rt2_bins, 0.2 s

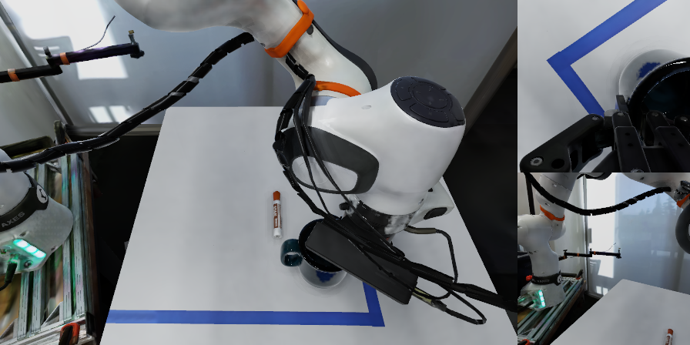R 551 -334 110, 1 -3 -100, -54 84 -3, 12. Camera 319 -480 631, 24 58 -78, 93 -37 0

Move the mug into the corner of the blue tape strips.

0 130 128 115 128 128 130 254
